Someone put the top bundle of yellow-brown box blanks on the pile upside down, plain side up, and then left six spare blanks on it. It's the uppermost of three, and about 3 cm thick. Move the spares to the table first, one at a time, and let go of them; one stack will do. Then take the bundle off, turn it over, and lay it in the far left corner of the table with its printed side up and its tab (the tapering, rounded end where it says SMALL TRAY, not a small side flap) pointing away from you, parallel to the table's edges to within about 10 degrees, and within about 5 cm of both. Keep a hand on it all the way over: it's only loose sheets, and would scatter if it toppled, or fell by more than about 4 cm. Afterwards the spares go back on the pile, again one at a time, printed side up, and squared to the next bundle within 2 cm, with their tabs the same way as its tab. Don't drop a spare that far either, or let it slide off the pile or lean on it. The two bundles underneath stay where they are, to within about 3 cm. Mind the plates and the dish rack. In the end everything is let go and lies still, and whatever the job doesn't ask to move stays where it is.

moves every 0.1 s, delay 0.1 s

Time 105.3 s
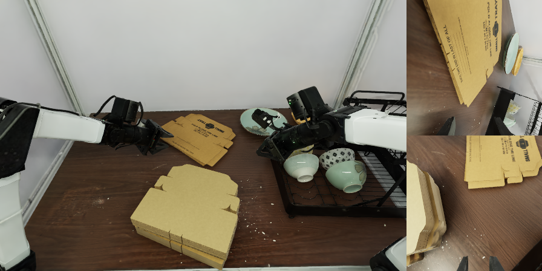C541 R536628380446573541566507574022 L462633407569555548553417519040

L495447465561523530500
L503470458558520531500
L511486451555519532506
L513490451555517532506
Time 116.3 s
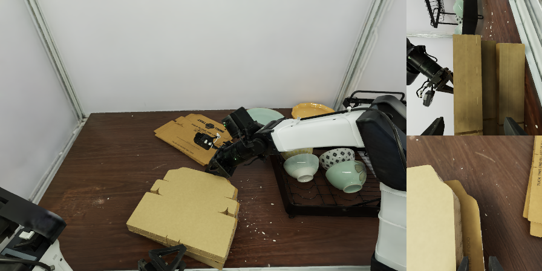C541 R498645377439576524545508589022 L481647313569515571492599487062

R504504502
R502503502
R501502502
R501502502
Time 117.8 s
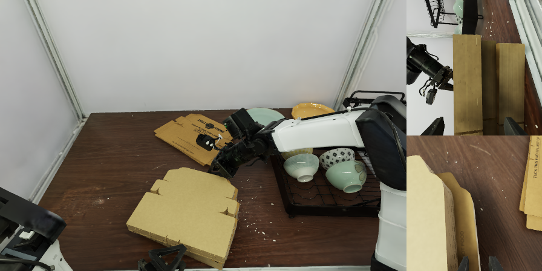C541 R500646378442577525547507588022 L481647313569515571492599487062

R485506461491489502500
R482506452490486503500
R480506446490485502500
R478506441490483502500
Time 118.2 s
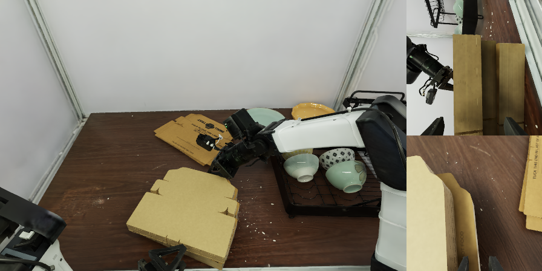C541 R500646378441576526546506588022 L481647313569515571492599487062

R476506436489482502500
R475507434489482502500
R477508439488483502500
R500500500500500500500
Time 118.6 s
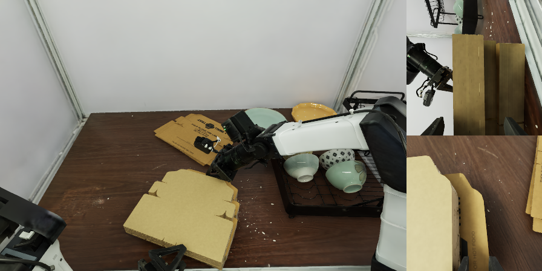C541 R499646375441577525544505590021 L481647313569515571492599487062

R500500500
hold
R499500498
R498500498
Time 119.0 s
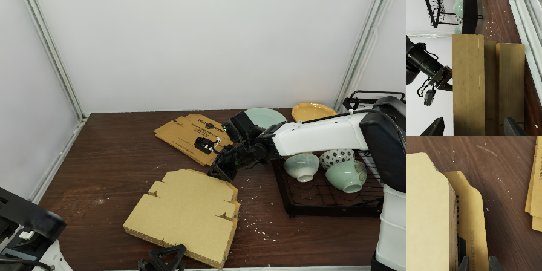C541 R499646375441577526544504590021 L481647313569515571492599487062

R498499498
R492500488495496501500
R487501478491493502500
R480501462489489502500
R474501445486484503500
R472500441487483504500
R470500438487482504500
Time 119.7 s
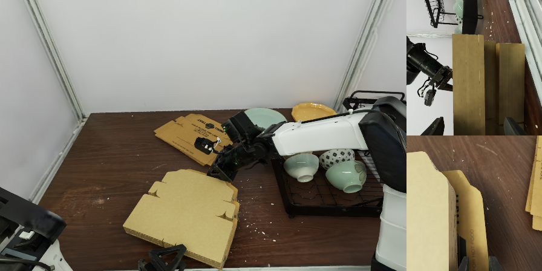C541 R498646375441577525544504590021 L481647313569515571492599487062

R500500500500500500500
R500500500
hold
hold
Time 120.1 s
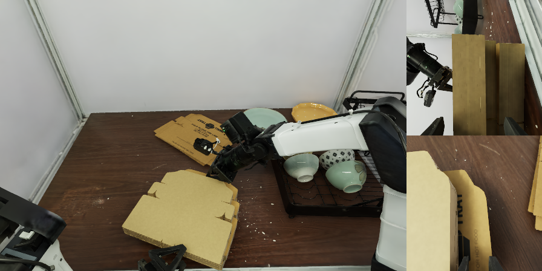C541 R498647374441577525544504590021 L481647313569515571492599487062

R507498507500501501500 L499499506500499500500
R514495515500502501500 L498499511500498500500
R528490527500506502500 L497499518500497500500
R536481536501508504500 L497498522500496500500
R544465539505512507500 L498496521500496499500
R554456537508516506500 L499495518500497498500
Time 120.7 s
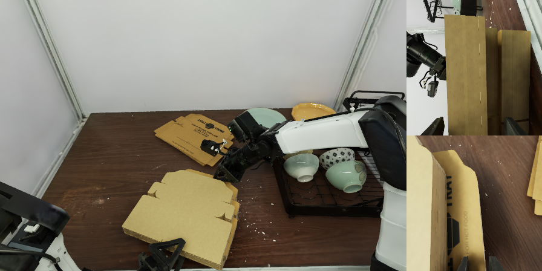C541 R507650377443580519546512588022 L480648318565516574490599487062

R559446525510518506500 L499494514
R553435517513517508500 L499494512500499498500
R541427515516514511500 L500494508
R535428516516513511500 L501494504
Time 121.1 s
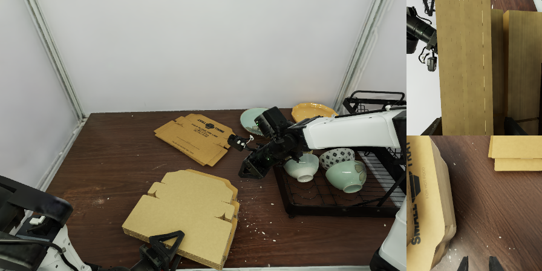C541 R527645376449582526559512580022 L479648322564517575489599487062

R528438518515511510500 L502489503499500497494
R522448517513509509500 L502484503499500496494
R512457518512506508500 L502479503499500496485
R504461519512504508500 L502475504500499497489
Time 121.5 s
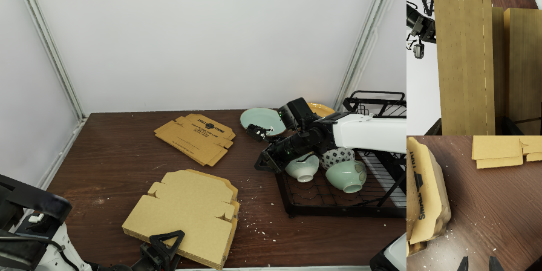C541 R536638375450581531565511575022 L480647322564517575490599486053

R498461521513503508500 L502477504500499498477
R496461521513503509500 L501478505500499498484
R495460522514503509500 L502472506500498494460
R495460523514503509500 L503471507500498494463
